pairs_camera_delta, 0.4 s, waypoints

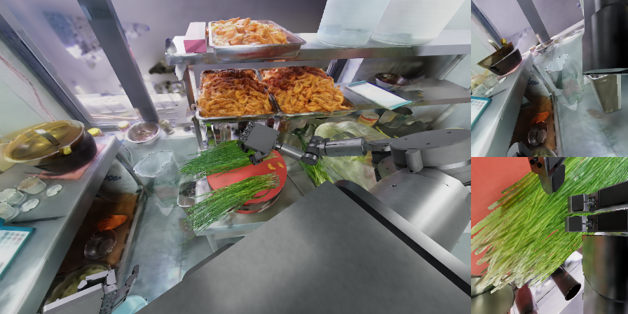R 71 -22 836, -4 41 91, 30 88 -38, 31, tips -108 -52 142, -112 -81 142, -91 -100 143, -52 -80 41, -35 -101 41. L -521 451 557, -68 -23 69, 69 -52 51, 168, tips -105 4 160, -204 186 113, -181 211 113, -46 83 41, -28 103 40. Base. Head -32 48. Camera 776, 0 -67 -74

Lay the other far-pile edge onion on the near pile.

R: position x=+0 y=+2 z=+2 rotation rx=-0.1 ry=+0.0 rz=+0.1 grip=-14 thumb thumb_x=-1 thumb_y=-1 thumb_z=-1 index index_x=+3 index_y=+4 index_z=-3 middle middle_x=+10 middle_y=+11 middle_z=-6 ring ring_x=+0 ring_y=+0 ring_z=+0 little little_x=+0 little_y=+0 little_z=-1 | L: position x=+0 y=+0 z=+0 thumb thumb_x=+0 thumb_y=+0 thumb_z=+0 index index_x=+0 index_y=+0 index_z=+1 middle middle_x=+0 middle_y=+0 middle_z=+0 ring ring_x=+0 ring_y=+0 ring_z=+0 little little_x=+0 little_y=+0 little_z=+0 | base forward=+0 left=+0 turn_left=+0.0 | head pan=+0.1 tilt=+0.0
